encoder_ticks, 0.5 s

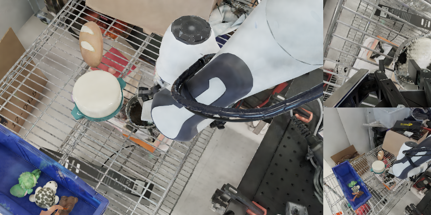R joints 10 42 -3 -119 25 167 44, 590 52 19, 12 8 -99, 86 50 15, 42. Camera 378 373 866, 23 -35 -91, -83 -55 0
2163,2523,2009,690,2330,3950,2546,42

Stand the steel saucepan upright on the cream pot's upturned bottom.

2166,2519,2008,687,2330,3951,2548,42
